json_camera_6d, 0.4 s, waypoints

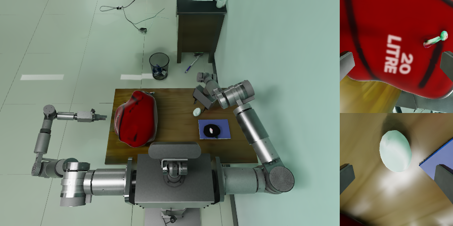R 205 -43 1443, -15 51 85, 68 67 -29, 75. L -423 31 1335, 93 5 38, 38 -19 -91, 80. Camera 1344, 0 -48 -88
{"right": {"position": [0.205, -0.043, 1.443], "rotation": [0.720, -0.531, 0.446, 0.678, 0.675, -0.292], "gripper": 0.075}, "left": {"position": [-0.423, 0.031, 1.335], "rotation": [-0.020, -0.981, 0.192, 0.379, -0.185, -0.907], "gripper": 0.080}}

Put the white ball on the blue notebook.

{"right": {"position": [0.195, -0.014, 1.496], "rotation": [0.619, -0.613, 0.491, 0.773, 0.586, -0.244], "gripper": 0.076}, "left": {"position": [-0.423, 0.031, 1.336], "rotation": [-0.021, -0.981, 0.193, 0.379, -0.186, -0.906], "gripper": 0.080}}
